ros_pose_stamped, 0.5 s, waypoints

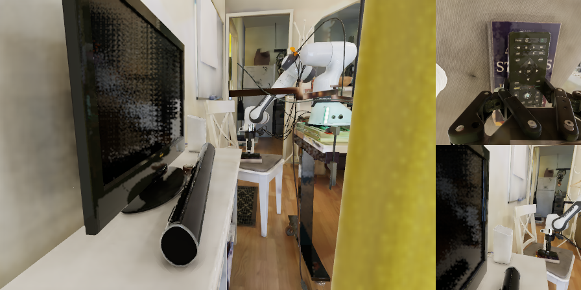R 346 -426 -94, 2 20 -98, 4 98 20, 55. Camera 403 1216 319, 10 -97 -21, -99 -10 0
pose: {position: {x: 0.3460, y: -0.4265, z: -0.0944}, orientation: {x: 0.019, y: 0.995, z: 0.100, w: 0.007}}
gripper: {position: 0.0550}

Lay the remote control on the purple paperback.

pose: {position: {x: 0.3441, y: -0.4221, z: -0.0994}, orientation: {x: 0.016, y: 0.994, z: 0.104, w: -0.011}}
gripper: {position: 0.0155}
